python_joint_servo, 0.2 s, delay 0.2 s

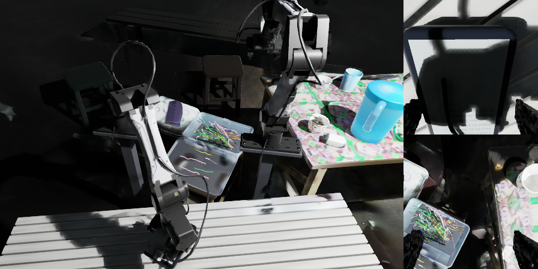R joints 11 70 66 -59 1 2, 283 -217 757, 45 7 -89, 14 -99 -1, 92. L joints -142 144 94 -42 0 58, -337 7 444, 3 2 -100, 35 94 3, 92. Camera -716 -136 1229, 74 11 -67, 15 -99 0
right.servo_j([0.190, 1.217, 1.156, -1.034, 0.013, 0.039])
right.gripper.move(0.092)
left.servo_j([-2.480, 2.512, 1.639, -0.729, -0.007, 1.011])
left.gripper.move(0.092)

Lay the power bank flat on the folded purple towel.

left.servo_j([-2.472, 2.521, 1.624, -0.690, -0.012, 1.005])
left.gripper.move(0.093)
